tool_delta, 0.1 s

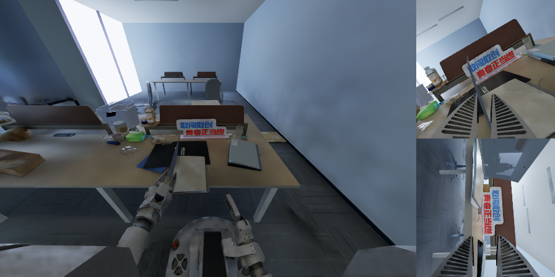R 104 593 328, -25 0 97, 0 -100 1, 45. L -185 474 400, 9 16 98, 85 50 -16, 24. Base. Camera 636, 0 55 84, 100 0 0

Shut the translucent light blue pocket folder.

R500500500500500500499 L505523505497504515498 B500500500
